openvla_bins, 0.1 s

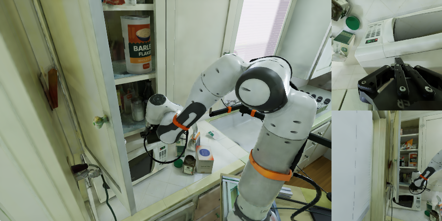R -86 164 983, -15 61 77, -93 18 -32, 0. Camera 940, 0 -86 -51

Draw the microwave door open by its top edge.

128 128 128 128 128 128 0
